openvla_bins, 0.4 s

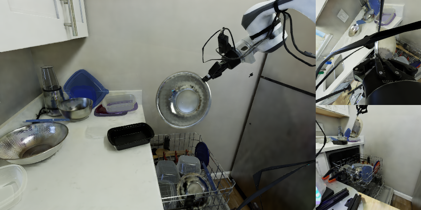R 218 -117 758, -77 60 20, 37 17 92, 2. Camera 516, 4 -91 -42

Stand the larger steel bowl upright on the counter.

108 148 99 95 123 140 0
